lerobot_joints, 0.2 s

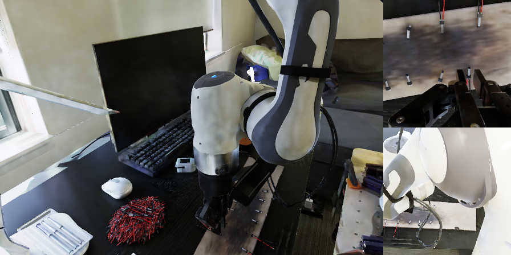R joints 19 21 8 -148 -16 168 47, 364 213 30, -2 -1 -100, 5 100 -1, 17. Camera 158 611 497, 50 -75 -44, -84 -54 -5
{"j1.pos": 19.2, "j2.pos": 20.7, "j3.pos": 7.9, "j4.pos": -148.4, "j5.pos": -16.0, "j6.pos": 168.0, "j7.pos": 46.8, "grip.pos": 20}

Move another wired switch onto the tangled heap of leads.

{"j1.pos": 21.2, "j2.pos": 22.9, "j3.pos": 5.7, "j4.pos": -148.1, "j5.pos": -17.3, "j6.pos": 171.0, "j7.pos": 49.0, "grip.pos": 19}
